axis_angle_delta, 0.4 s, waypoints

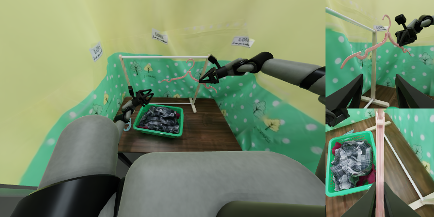R 574 -184 373, 27 76 -59, 92 -39 -9, 10. L 550 128 307, 34 -86 39, -93 -36 1, 44. Base. Camera 63 58 661, 69 -1 -72, -1 -100 0

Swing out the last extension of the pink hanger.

right position: 1.1 2.8 3.5; rotation: -0.14 0.19 -0.97 26.2; gripper: 0.0
left position: 0.1 0.1 0.2; rotation: -0.12 -0.61 0.79 0.5; gripper: 4.5
